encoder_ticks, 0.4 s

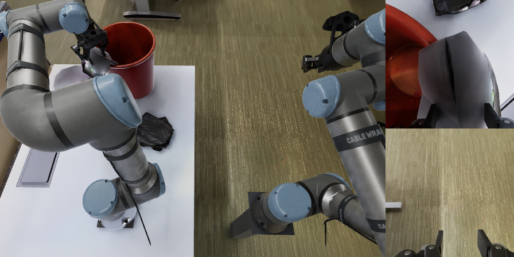R joints -73 -54 -112 -78 81 16, 377 -372 1197, 47 -1 -88, -2 -100 1, 44. L joints -66 -96 -90 -84 90 158, 539 404 1061, -1 0 -100, -72 70 1, 60. Camera -161 9 1763, 48 0 -88, 2 -100 1
1218,1432,777,1165,2973,2227,44,1303,958,1024,1089,3074,3849,60

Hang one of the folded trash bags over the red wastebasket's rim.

1218,1432,777,1165,2973,2227,45,1304,957,1086,1027,3074,3857,72
